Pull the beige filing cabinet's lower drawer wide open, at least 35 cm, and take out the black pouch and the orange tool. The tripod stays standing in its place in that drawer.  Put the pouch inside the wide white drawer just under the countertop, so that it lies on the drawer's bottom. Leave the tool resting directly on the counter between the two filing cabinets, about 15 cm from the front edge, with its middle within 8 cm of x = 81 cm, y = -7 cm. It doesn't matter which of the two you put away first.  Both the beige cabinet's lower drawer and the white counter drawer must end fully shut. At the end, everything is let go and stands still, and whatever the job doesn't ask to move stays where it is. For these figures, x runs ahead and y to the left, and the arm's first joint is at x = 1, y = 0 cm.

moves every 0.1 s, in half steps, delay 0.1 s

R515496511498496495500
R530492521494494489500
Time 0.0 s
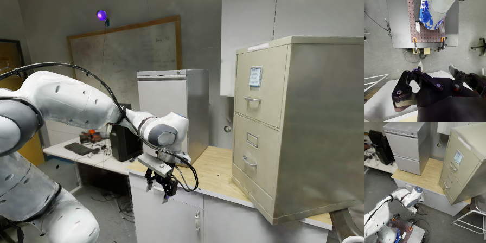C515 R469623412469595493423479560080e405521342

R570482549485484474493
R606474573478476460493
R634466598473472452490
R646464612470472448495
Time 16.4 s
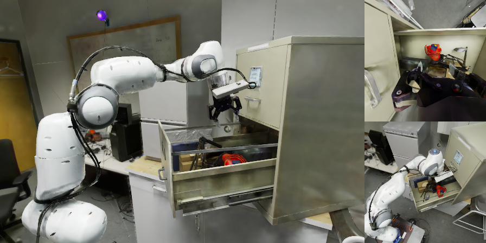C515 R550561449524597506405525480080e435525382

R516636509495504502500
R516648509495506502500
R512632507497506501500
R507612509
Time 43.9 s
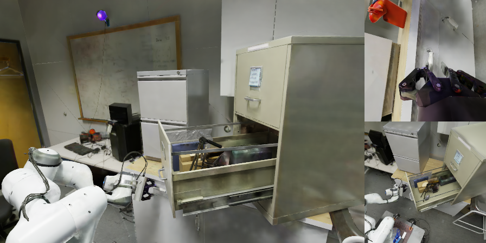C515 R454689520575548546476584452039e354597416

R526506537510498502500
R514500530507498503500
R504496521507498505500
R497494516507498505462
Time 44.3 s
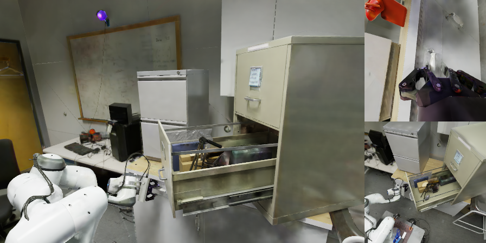C515 R459691523575545547478586453039e356603418

R495492513507498505462
R495492511507498505465
R496492509507498505473
R495496507505500504482
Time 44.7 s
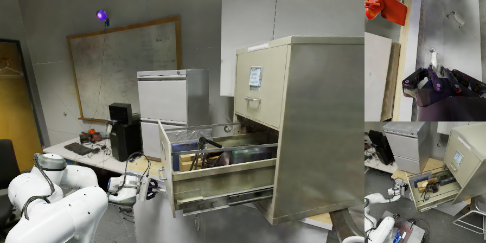C515 R459690524575545548478586454019e356603419

R497502503504500502488
R497502503502500501488
R497502503502500501488
R497502503
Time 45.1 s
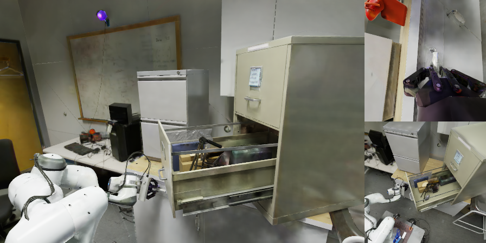C515 R459690525575545549477586455012e356603419

R497502503
R497502503
R497502503
R497502503
R497502503
R497502503
R497502503
R497502503
R497502503
R497502503
R497502503
R487502486
R477502466497500501490
R459502428492502503490
R438502391488504503490
R421502358485506505490
R409502335481508505490
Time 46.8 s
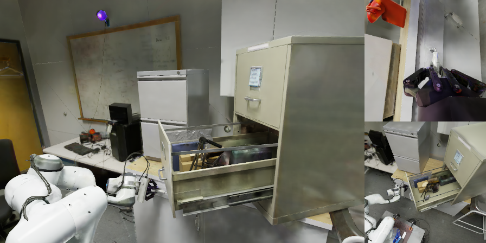C515 R456690520575546548477586455012e353602415

R402502322478508506490
R402502317475510507490
R402502317473510508490
R402502317473510508490
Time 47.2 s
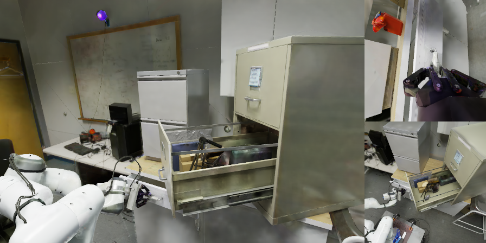C515 R446690502576548544475584451013e344596403

R403502320471510507490
R403502318470510509490
R409502329472508510490
R415502338472506510490
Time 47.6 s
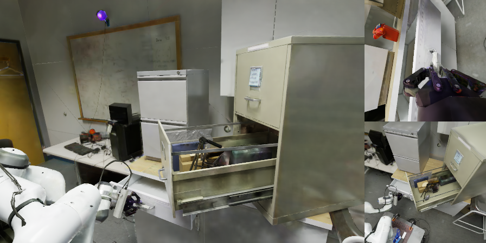C515 R436690483577552538472580447013e339583391

R429502366475504509490
R443502389478504506490
R458502419482504506490
R470500442485502505490
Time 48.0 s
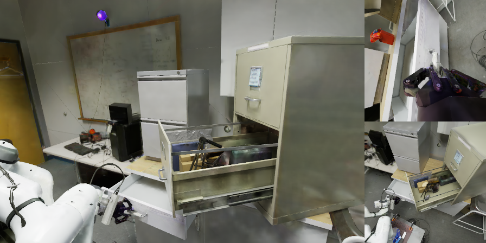C515 R429690469576555533469576443013e339573382

R477500456485502505524
R481500462488500503524
R481500462488500503523
R490498463487500501515
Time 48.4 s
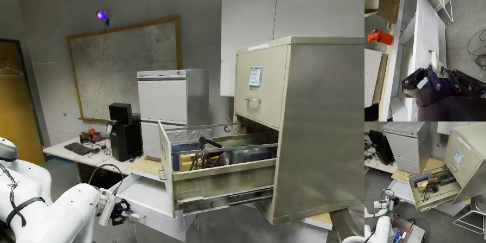C515 R426690467575557532468575442025e340569381

R494498469489502500507
R495498481494502500500
R495498491
hold
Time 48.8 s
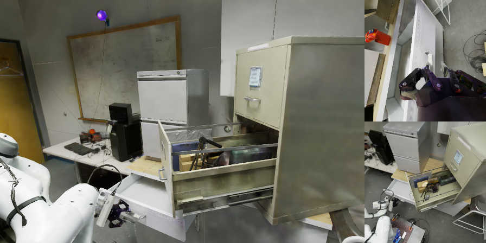C515 R425690463576559529467572439037e342565380

hold
R503500503
R505500504
R505500504
R505500504
R504500506
R504500506
R504500506
R502500505
R502502505
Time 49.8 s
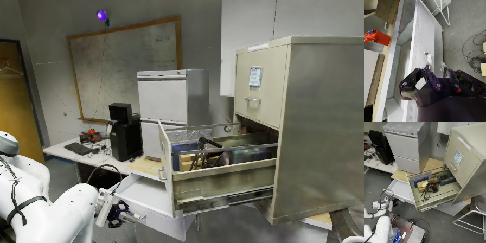C515 R425690462576559528467572438037e342564380

R500502504
R498502506
R496502505
R497502503
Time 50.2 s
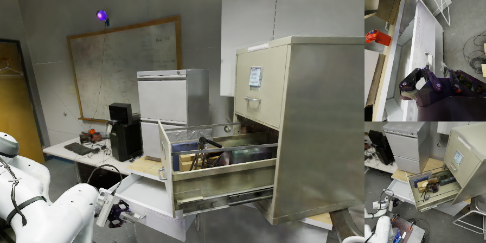C515 R426690462576558528468572438037e342565380

hold
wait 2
R493484497
R484466496
R492420508507506505500
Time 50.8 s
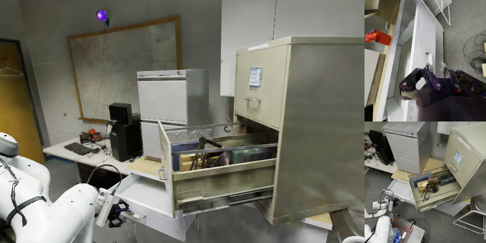C515 R425689463576558529468572439037e342564379

R503378514512514507500
R531356528521526513500
R557356535525534519500
R576366541526538522500
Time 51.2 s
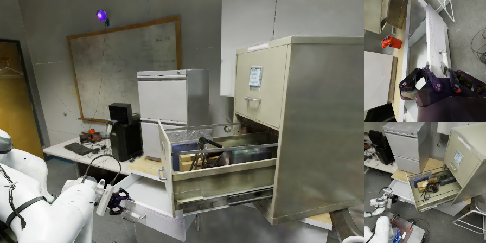C515 R426675470577555532466578448037e344559375

R586372547527540524500
R586376554527540522500
R583378561529540523500
R580380567528540525500
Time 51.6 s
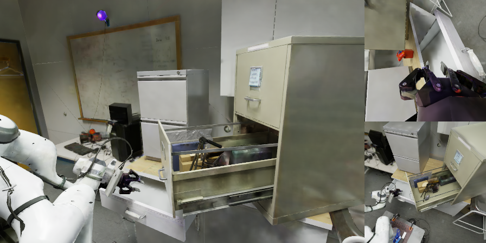C515 R439653479578555529452583472037e351549376

R581380571530538526500
R579380575530538526500
R581380576530538526500
R579380579530538526500
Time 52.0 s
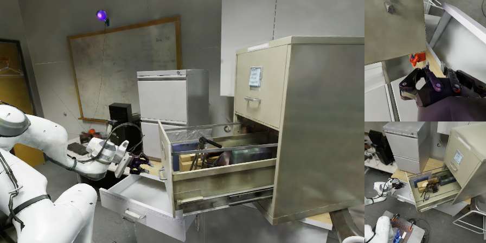C515 R454630491579556525442581503037e359543381

R580380582532536527500
R580378584534536527500
R580376584537536526500
R580374584537538526500
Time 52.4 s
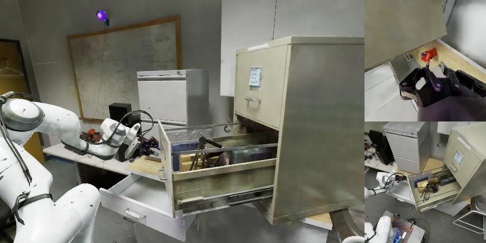C515 R467610503579558521439574529037e367539389

R576374587538538527500
R575376588538538527500
R577376589538536527500
R591378573538536529500
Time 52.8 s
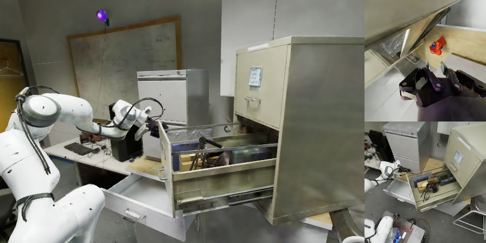C515 R481590515578560518441560555037e377537398

R601378558540536530500
R616390528537534531505
R627400504534532532505
R631420473529526534509
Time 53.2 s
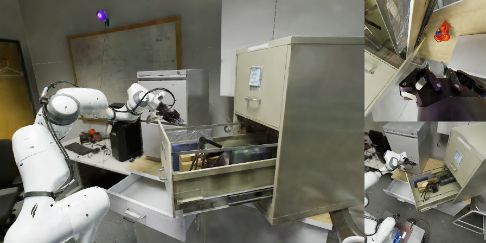C515 R496575522576564516448544573037e389538407

R633434452526522535505
R631446438524518536508
R627454430522514535500
R624456429520510535509
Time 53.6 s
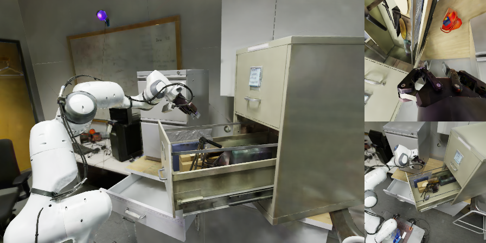C515 R523563513569571514458523588049e406536410

R624458429521508533505
R615474418517508536508
R608490409513510540505
R579526395506510546500
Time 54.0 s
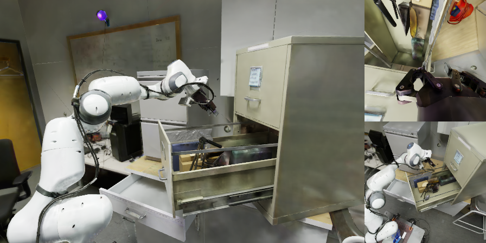C515 R543558500561578515465509593057e419535409

R554554388502508551500
R524584386496506555500
R502600388494504556500
R491608398496502555500
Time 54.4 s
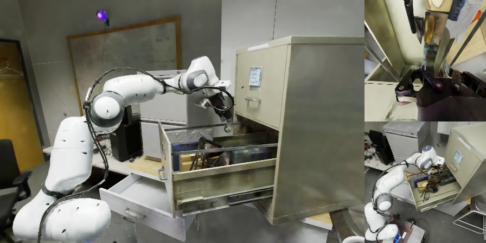C515 R557566480542590511474500597061e433536406

R488614406502500553500
R487614438512496544500
R488612467519492536500
R483588493520490526500
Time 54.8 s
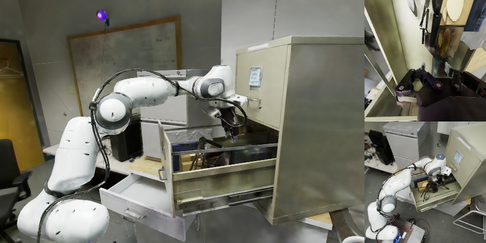C515 R558585462516598509480494598061e440536403

R482564507519490517500
R485534515516490509500
R486514518511490505500
R488502519510490502500
